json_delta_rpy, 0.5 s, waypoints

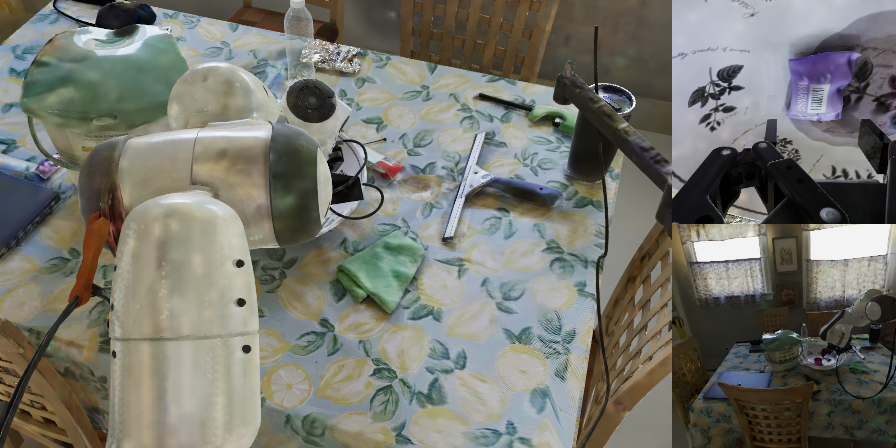R 675 -424 49, 48 -15 -87, 28 96 -1, 63. Camera -213 -7 966, 60 -33 -73, -49 -87 -1

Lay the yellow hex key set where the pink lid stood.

{"arm": {"position": {"x": -38.2, "y": 137.2, "z": 53.4}, "rotation": {"roll": 6.0, "pitch": 11.5, "yaw": -11.7}, "grip": 1.00}}
